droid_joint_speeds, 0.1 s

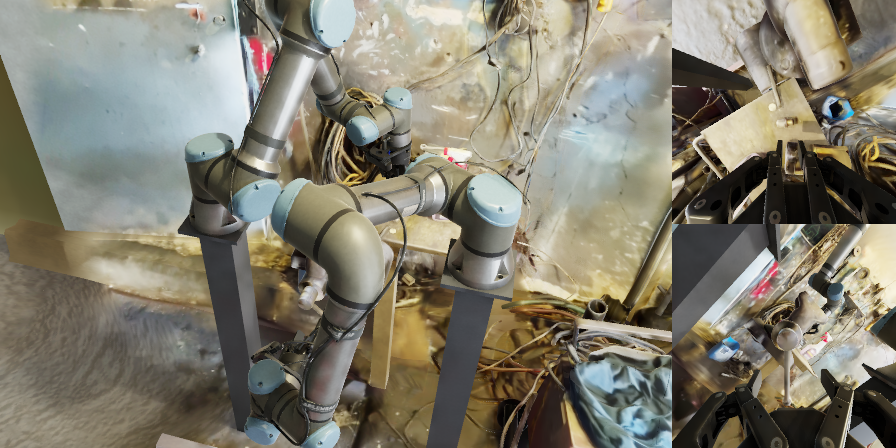R joints 61 -161 -88 -109 64 -230, -147 39 34, 100 -4 0, -3 -66 75, 88. L joints -122 -123 -122 -23 89 -183, 354 -59 108, 1 -2 -100, 49 87 -1, 26. Camera -1098 -297 1243, 73 21 -66, 28 -96 0

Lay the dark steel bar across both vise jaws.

[0.00, 0.00, 0.00, 0.00, 0.00, 0.00, 0.00, -0.19, -0.15, -0.38, 0.49, 0.05, -0.76, 0.70]
